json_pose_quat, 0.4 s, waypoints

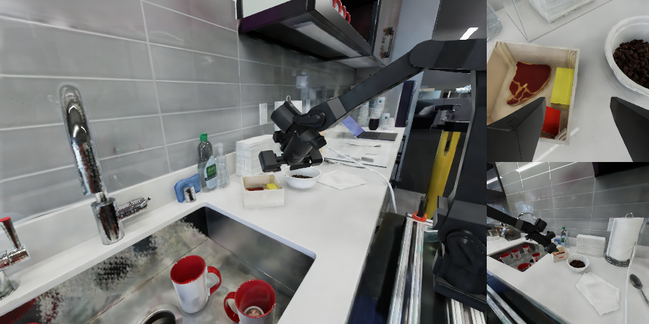R 414 -73 120, 58 -39 -72, -55 -83 1, 54. Camera 99 451 349, 65 -69 -31, -74 -68 -4
{"arm": {"position": [0.414, -0.073, 0.120], "rotation": [0.111, 0.888, -0.267, 0.357], "gripper": 0.054}}

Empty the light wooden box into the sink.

{"arm": {"position": [0.426, -0.080, 0.103], "rotation": [0.117, 0.884, -0.281, 0.355], "gripper": 0.025}}
